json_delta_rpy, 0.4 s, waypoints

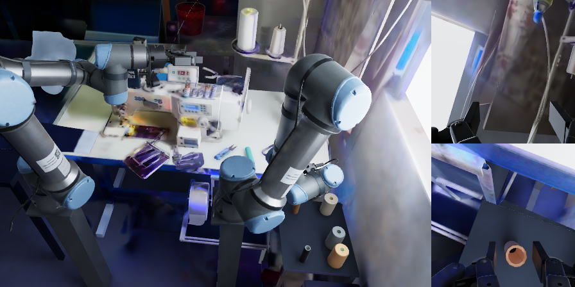R 107 -603 97, 35 13 -93, 34 -94 0, 39. L 274 -184 632, 31 -94 -16, 89 34 -31, 70. Camera -722 -267 1242, 70 1 -71, 4 -100 2

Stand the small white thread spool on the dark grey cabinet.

{"right": {"position": {"x": -0.2, "y": 0.3, "z": 25.9}, "grip": 0.47}, "left": {"position": {"x": 0.1, "y": 0.2, "z": 0.1}, "grip": 0.79}}
